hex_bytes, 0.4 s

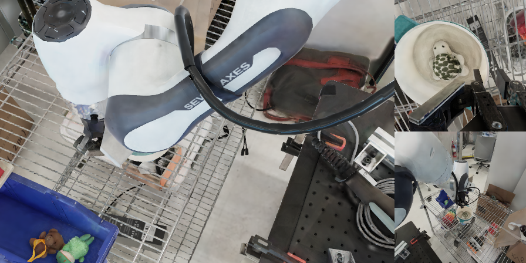R -149 708 346, 0 100 4, -62 3 -79, 26. Camera 848, 0 89 46, 100 0 0

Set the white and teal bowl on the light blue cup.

9487A758B7F980280440F
